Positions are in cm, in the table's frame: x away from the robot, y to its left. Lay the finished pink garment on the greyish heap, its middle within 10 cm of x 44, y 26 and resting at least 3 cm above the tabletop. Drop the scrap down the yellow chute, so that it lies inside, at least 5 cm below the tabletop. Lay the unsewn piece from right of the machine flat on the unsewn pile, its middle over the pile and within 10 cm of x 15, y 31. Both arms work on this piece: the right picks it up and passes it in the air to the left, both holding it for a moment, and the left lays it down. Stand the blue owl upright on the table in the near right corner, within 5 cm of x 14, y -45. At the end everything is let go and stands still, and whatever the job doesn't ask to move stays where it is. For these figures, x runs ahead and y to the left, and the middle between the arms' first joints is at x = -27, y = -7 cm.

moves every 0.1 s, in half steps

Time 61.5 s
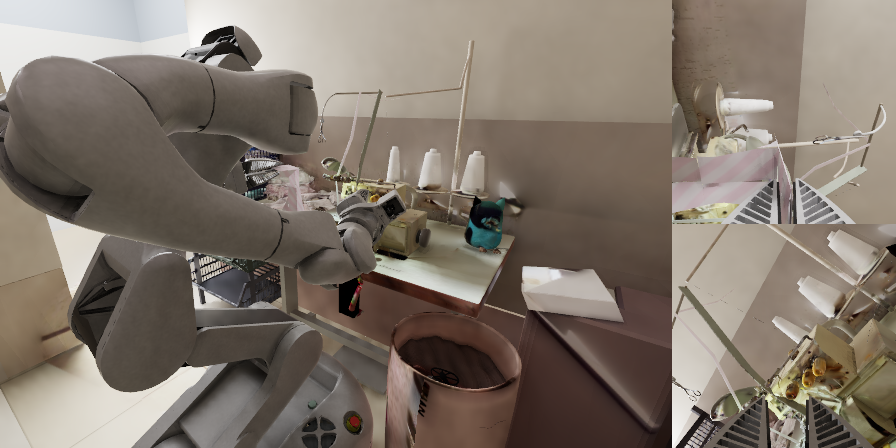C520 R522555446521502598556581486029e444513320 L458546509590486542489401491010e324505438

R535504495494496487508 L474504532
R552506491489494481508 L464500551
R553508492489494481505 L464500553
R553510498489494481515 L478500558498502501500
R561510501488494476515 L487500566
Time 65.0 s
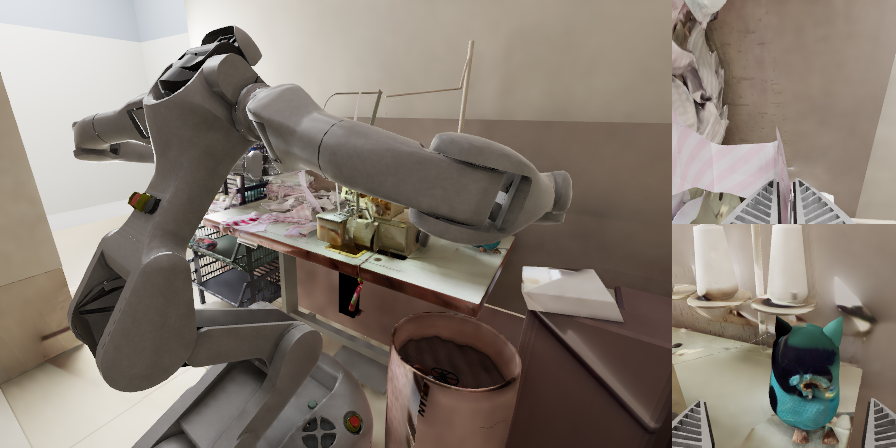C520 R610575471519540590598499480119e533531335 L456559578592511537510401504010e330515485

R532494538499500498500e534502534 L466518481497500503500
R543504545e543496545 L455520475497500505500
R559488558500502497500 L444524471497500505500
R539480540 L465518480
R513482518 L463520481497500503500
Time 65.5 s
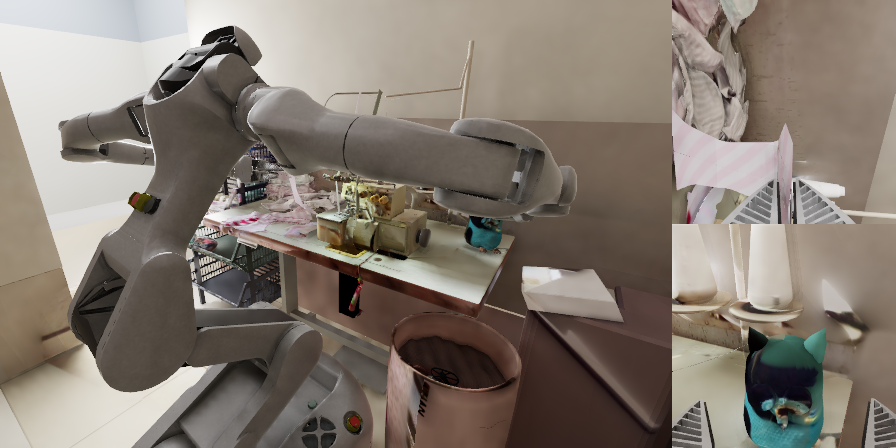C520 R618576479520541589598498479119e542529344 L446564572592515536513401506010e327514478

R501494504 L448524475498500504500
Re497524503 L445526475497498505500
Re495532504 L448530475497498505500
R501482507 L447538471497500505500
R497498503 L451534476
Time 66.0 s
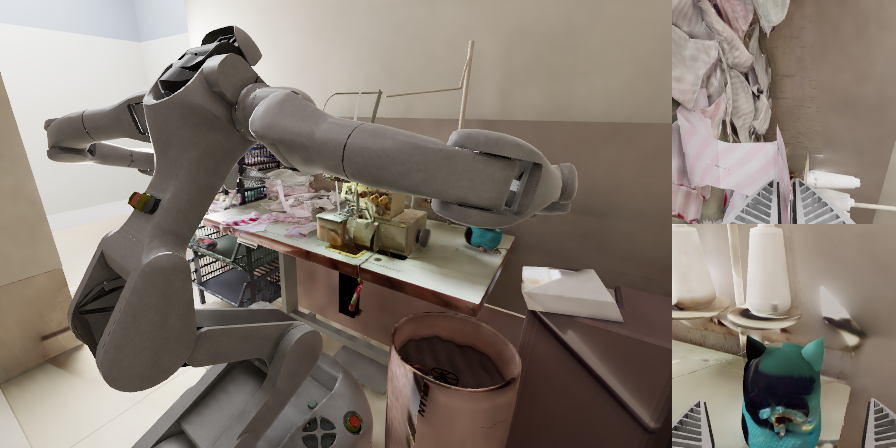C520 R619575480521540589598498479119e542532344 L434571566591519536517402508010e325513471

R494510499 L451536478497498505500
R496508501e495536507 L450546474495498507500
R497506500e494542508 L454542476497500505500e496508477
R505484506 L455544477497500505500e497512481
L456544479
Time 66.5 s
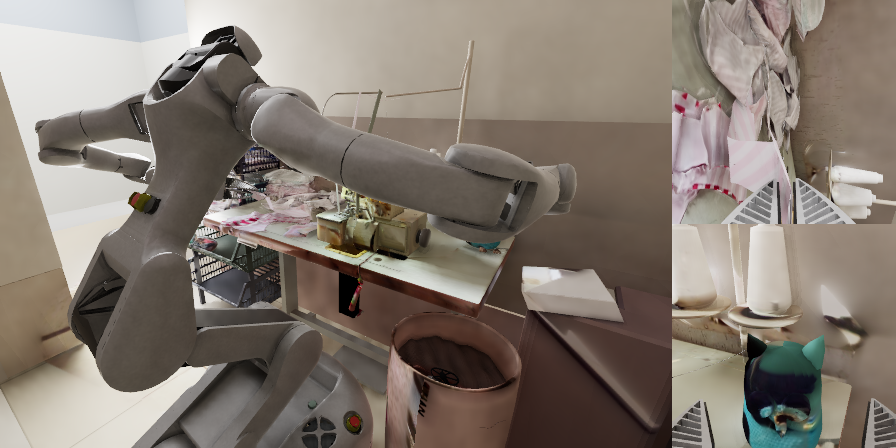C520 R619575480520540589598498479119e541536345 L423582560590525535523403511010e324514465

R497506500e495532509 L461540481497500503500
R498506501e492540512 L462542482495500504500
R498496504 L459550479497500505500
L463546481
L463544484498498504500
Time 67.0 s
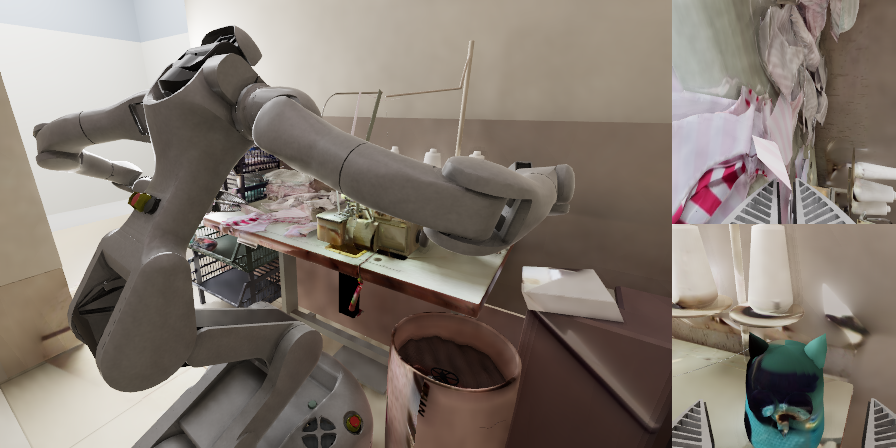C520 R618575480520540589598498479119e540539346 L414593555589529534526404513010e324517463

R500504500e495530512 L461548481497498505500
Re493532514 L465544483
R500496503 L481522493498500501514
L496504501500500500514
L501498502500500500509
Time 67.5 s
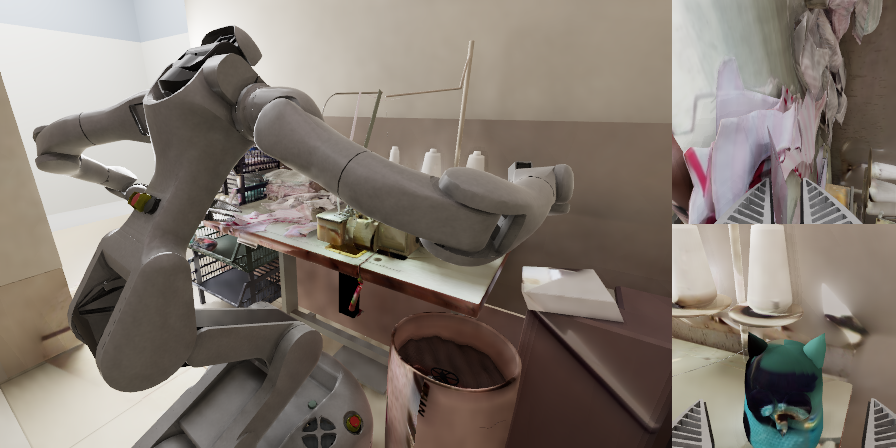C520 R618575480520540589598498479119e540543347 L407601552588532534529405515022e324518463

hold
hold
hold
hold
L479494494
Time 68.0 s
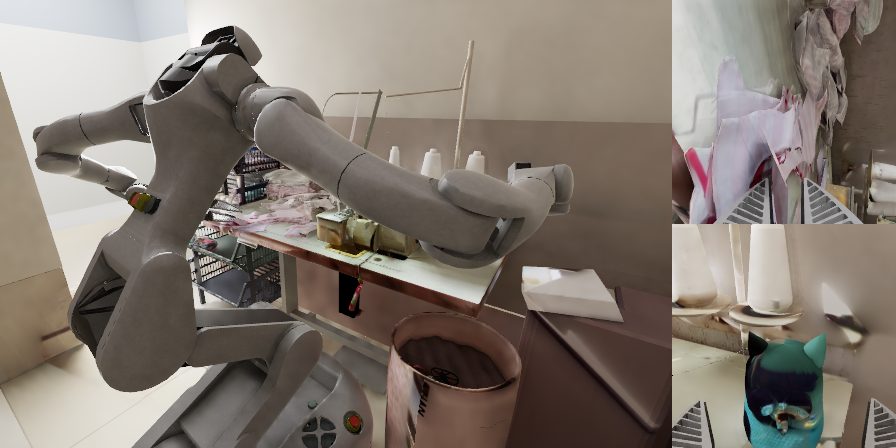C520 R618575480520540589598498479119e539544348 L407601552588532534529405515023e324518462

L463492487
L458500481
L474502488
Re496518508 L478502489
Re496520511 L477502491
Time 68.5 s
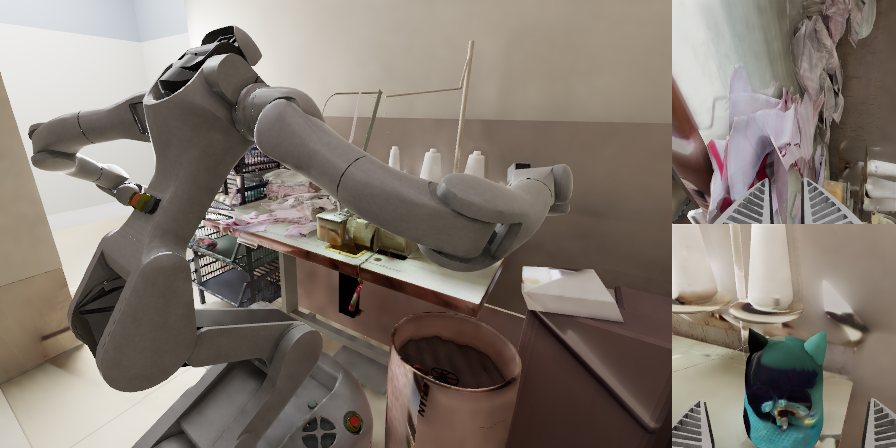C520 R618576480520541589598498479119e539545348 L400599549588532535529405515023e324516461

R501496502 L477502491
L480502491
L482502491
L485502492
L486502493
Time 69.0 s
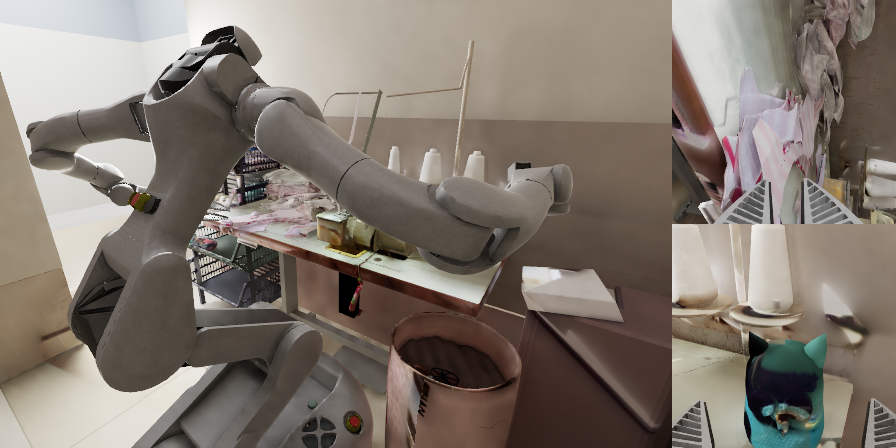C520 R618575480520540589598498479119e539546349 L397599548588532535529405515023e323515460

L486502493
Re498514507 L486502493
Re498512507 L491502495
R498496504 L493502498
L495502497
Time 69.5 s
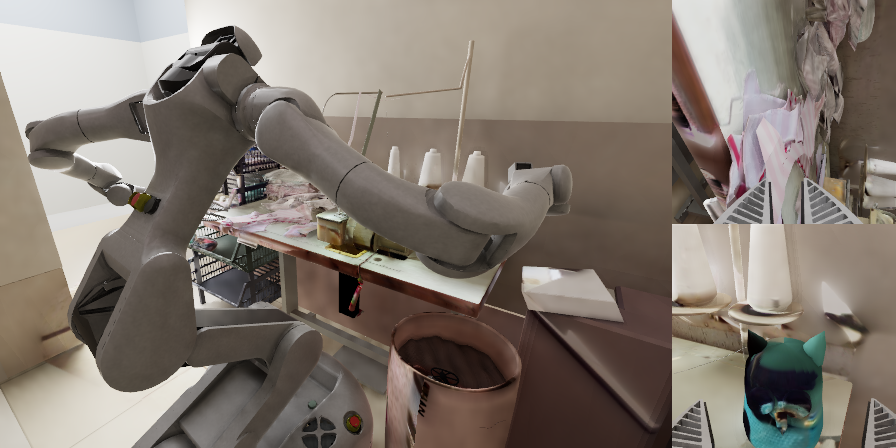C520 R618576480520540589598498479119e539547350 L395599547588532535529405515023e323515460

L495502497
L497502497
L497502497
L497502497
hold
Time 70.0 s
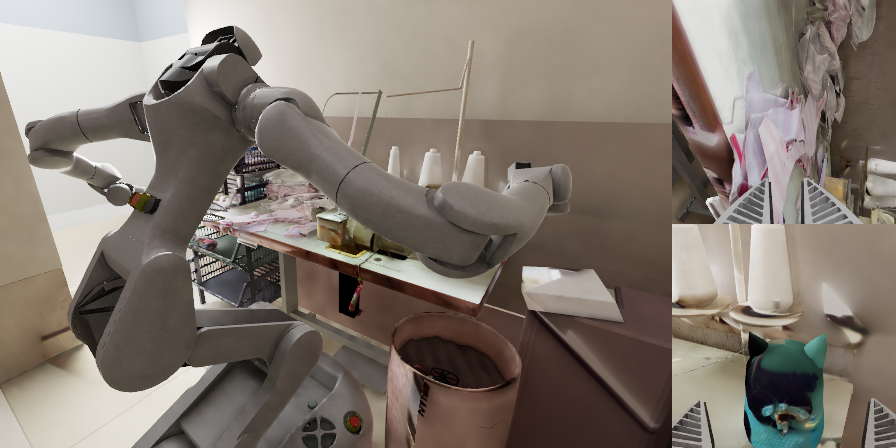C520 R618575480520540589598498479119e539548350 L395599547588532535529405515023e323514459

hold
hold
R500514526500504500500 L518482490499496506495
R504524554500508500500 L536466481501492510495
R505514566503508500500 L540460477499490511490
R511502564504506499500 L548474476498490510491
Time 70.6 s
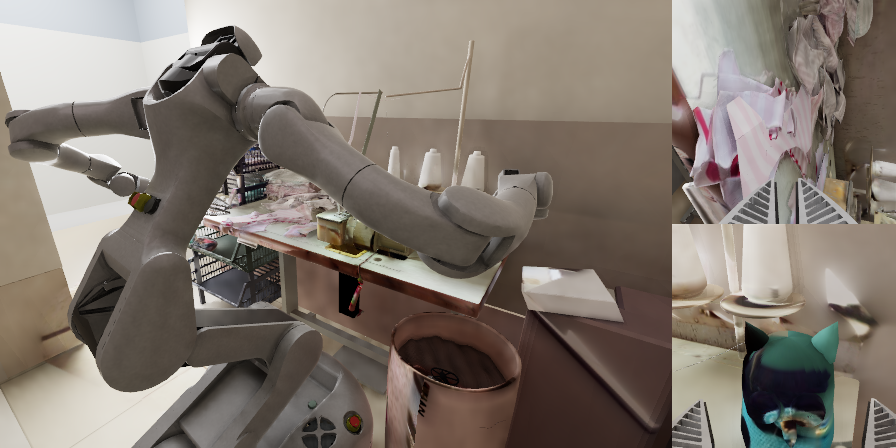C520 R618583489524542588597498475119e540550355 L402593543584538538534408517012e323509449

R516504560 L560486479499492508493
R522502555 L563490482499492506495
R525498552 L565496485498492501495
R525498552 L567502486498492501500
R524500553 L569502489498494501500
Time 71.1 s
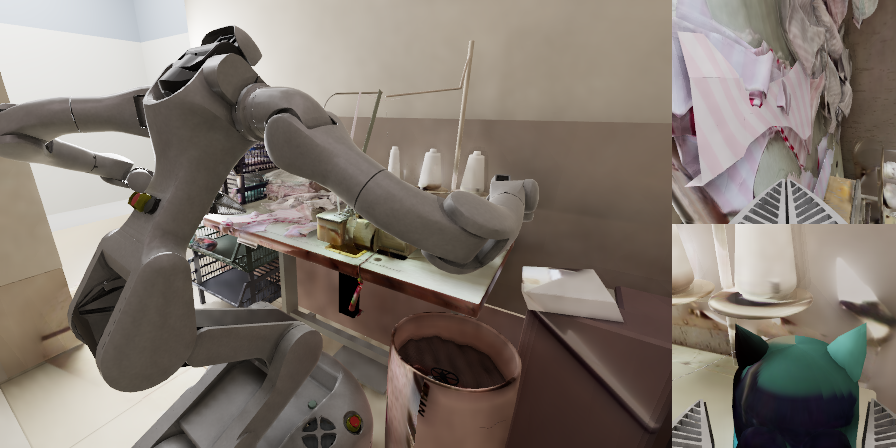C520 R621588503524542588597499474119e544554365 L418593538580543542538410520000e324507440

R518492534503502497495 L572500490500494500500
R512484514503502500495 L573500491500492500505
R507494499500500500490 L570500491500494500500
R503500497500500500490 L569500492500494500500
R502500499500500500490 L572502492501494502500
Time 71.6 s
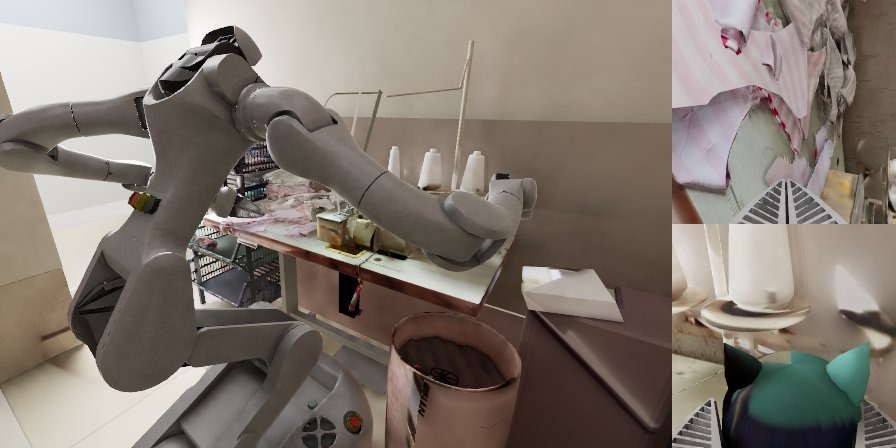C520 R622587506524541588597499474105e545555369 L434595534578544544538410523000e325513437

R502498499500500500490 L570500494501494502500
R502500499500500500490 L570498494500494500500
R502500499500500500490 L570498494500492500500
R502500499500500500490 L566496495500494500500
R500498500500500500490 L543492501
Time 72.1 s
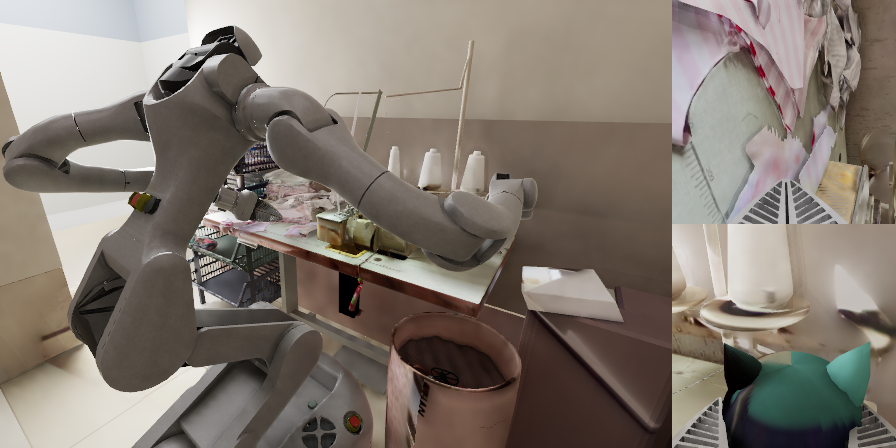C520 R623587505525541588596498474093e545555369 L452596530575546547539411525000e327526438

R500488497500500500495 L535494502502496499500
R499482496500500500495 L534500497
R496478495500500500495 L534496500500496500500
R496486495501500502505 L527496501
R496488495 L523494502
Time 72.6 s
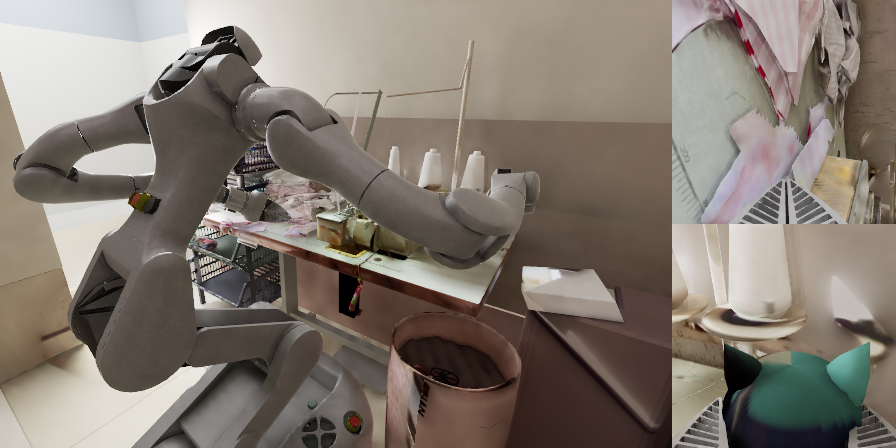C520 R623583504525540588596498474093e546553368 L460597528574546549539411526000e329534440

R496490495 L517498502e512526495
R496492498 L514498501e512524495
R496494498 L516496500500498500500
R496492498 L516498497
R497492500 L513496503
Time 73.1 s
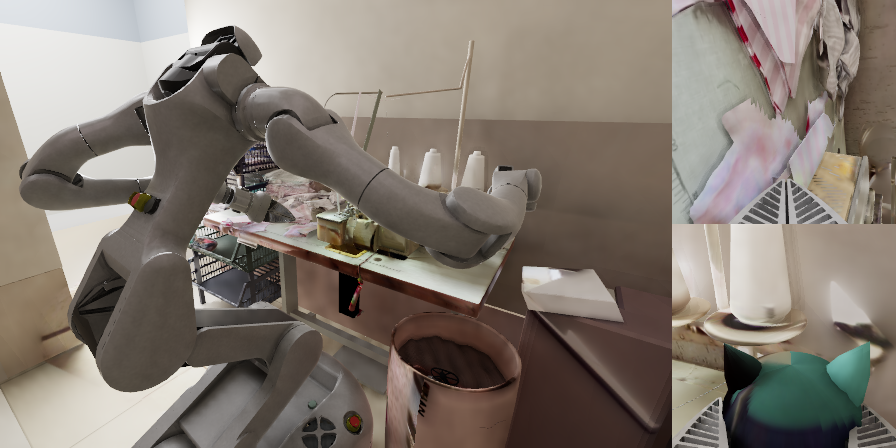C520 R623582504525540588596498474093e546553367 L463597527573547549539412526000e331538439

R497492500 L511498501
R497492500 L507498502
R497494500 L503498503
L501498504
L501498504
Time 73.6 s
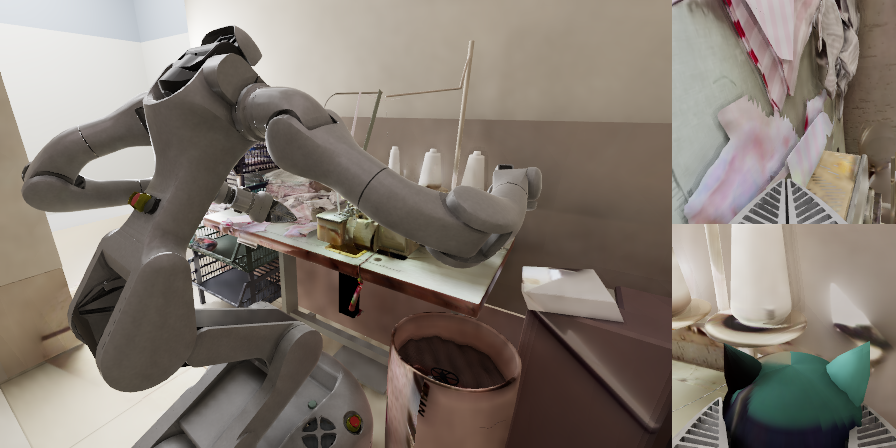C520 R623581503525540588596498474093e546552367 L464597528573547549539412526000e332539439

R497498503
R497498503
hold
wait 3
R491498471
R483498442
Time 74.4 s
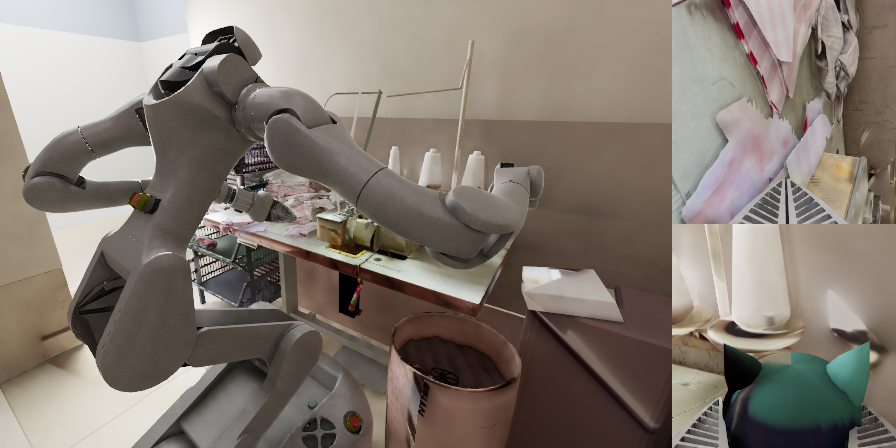C520 R622579502525539589596499473093e545552365 L464597528573547550539411526000e332540440

R476514431
R464526431
R455524433
R450528437
R446530441
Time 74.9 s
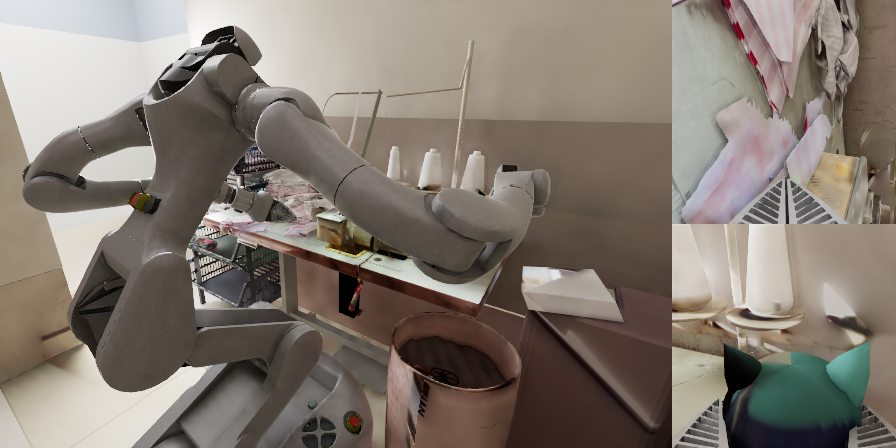C520 R615577484526539589596498473093e536550349 L464597528573547550539411526000e332540440

R443528441
R442530439496496501500
R461528460
R462524461e460514476
R458510452e448514468
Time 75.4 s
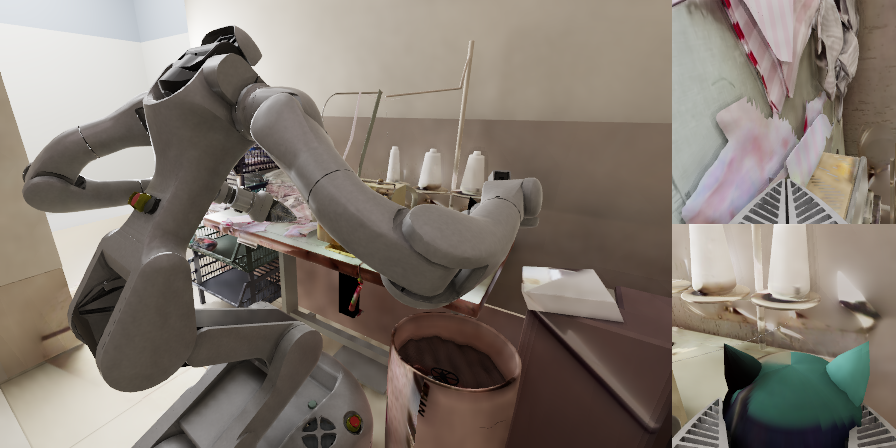C520 R606579474524540589597497475093e526552340 L464597528573547550539411526000e332540440

R448516444
R446520441
R446518441497498503500
R446518441
R449516441
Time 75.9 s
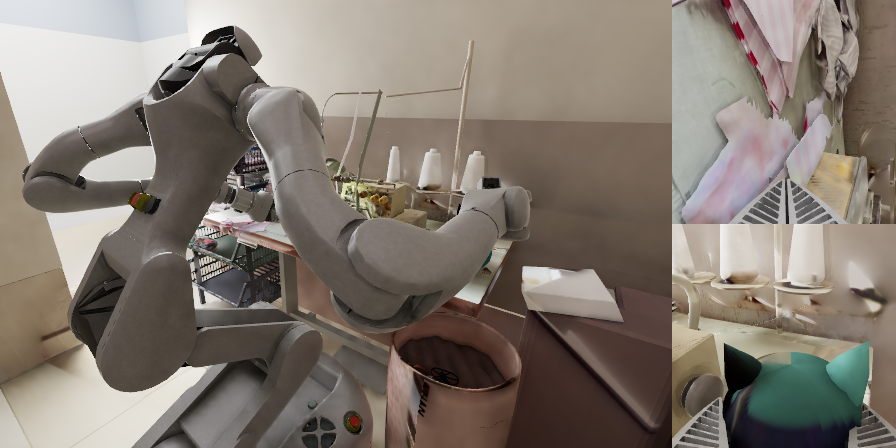C520 R592580459523540589597498476093e510552330 L464597528573547550539411526000e332540440

R449514441500498500500
R452512446
R464518457
R473524468
R483528480
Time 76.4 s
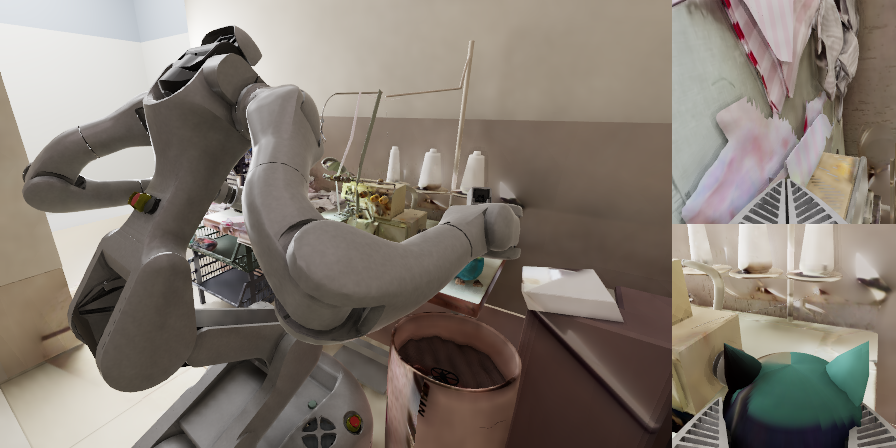C520 R583584449522540589597498476093e496551324 L464597528573547550539411526000e332540440

R488532489
R495520494498498501528
R499508496498498501528
R499504498499500498517
R499504498
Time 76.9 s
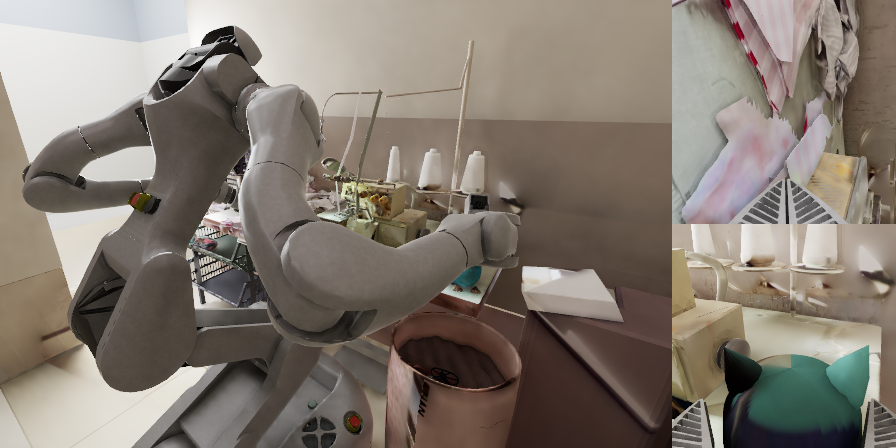C520 R582586448522540589597499477119e495551324 L464597528573547550539411526000e332540440

R499504498
R499506498
R499504498
R493492472
R488478445
